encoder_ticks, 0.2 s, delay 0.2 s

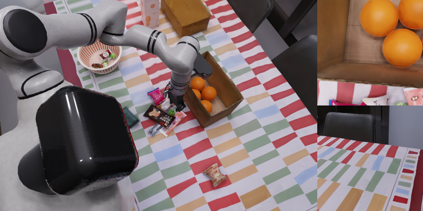R joints -3 111 -33 -76 -111 -89 99, 335 -401 150, 74 35 -57, 41 -91 -2, 62. L joints -43 -98 119 83 128 93 -237, 313 179 75, 0 0 -100, 17 -98 0, 32. Camera 130 -93 829, 15 36 -92, 92 -38 0
2016,3315,1674,1185,787,1032,3171,62,1559,937,3405,2994,3503,3103,-653,32

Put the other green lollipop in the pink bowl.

2016,3315,1674,1185,787,1032,3171,62,1561,923,3416,2955,3515,3071,-633,33
